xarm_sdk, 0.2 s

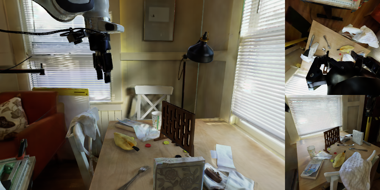R 383 122 400, 6 1 -100, -13 99 0, 88. Camera 268 -519 494, 39 89 -23, 92 -39 1
arm.set_servo_cartesian([383.2, 121.6, 399.7, 179.9, 3.5, -172.4])
arm.set_gripper_position(850)

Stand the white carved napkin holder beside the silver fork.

arm.set_servo_cartesian([397.3, 102.6, 385.1, 180.0, 3.2, -174.4])
